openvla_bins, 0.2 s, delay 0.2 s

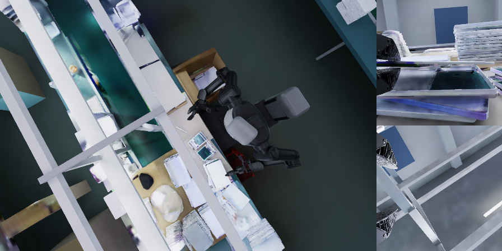R -4 -75 1267, -55 59 -59, 3 -69 -72, 65. L 362 471 1408, -89 42 19, 22 3 97, 10. Camera 1529, 0 -6 -100

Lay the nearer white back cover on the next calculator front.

128 128 128 128 128 128 179 128 128 130 128 128 128 0
